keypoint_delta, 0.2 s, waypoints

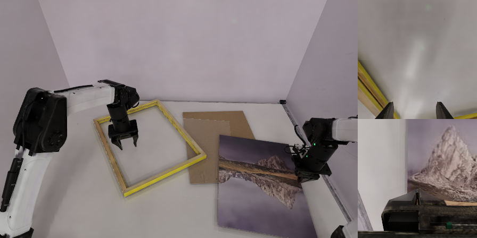R 429 644 432, 0 100 2, -100 0 10, 0. L -186 627 569, 9 99 -6, 96 -8 25, 50. Camera 688, 1 65 76, 100 -1 0

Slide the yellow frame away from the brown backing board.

R500499499501500502501500502 L472489498484503518496498507
